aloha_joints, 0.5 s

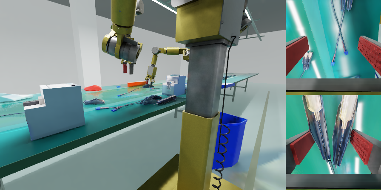R joints -44 90 -131 55 27 -81 -48, 644 -285 61, 19 11 -98, -97 17 -17, 60. L joints -127 -106 141 -104 -25 133 32, 403 154 207, 5 -3 -100, -98 19 -5, 80. Camera -217 619 239, 71 -67 -22, -69 -72 0
[-2.212, -1.846, 2.467, -1.817, -0.443, 2.325, 0.552, 0.96, -0.764, 1.571, -2.283, 0.968, 0.479, -1.409, -0.843, 0.72]

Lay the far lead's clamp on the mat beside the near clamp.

[-2.212, -1.849, 2.473, -1.815, -0.441, 2.324, 0.551, 1.00, -0.848, 1.606, -2.359, 1.387, 0.435, -1.713, -0.586, 0.35]
